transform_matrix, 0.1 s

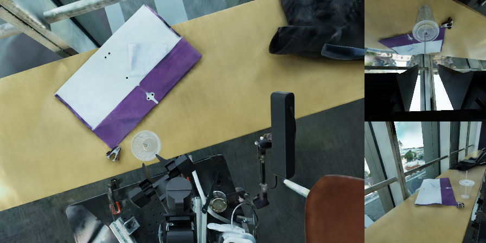R 414 -40 262, 74 24 -63, -29 96 2, 40. Camera 470 -140 1146, 3 -2 -100, -30 -95 1
matrix: -0.608 -0.293 0.738 0.414 -0.171 0.956 0.238 -0.040 -0.776 0.019 -0.631 0.262; gripper: 0.040

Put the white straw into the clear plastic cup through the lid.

done
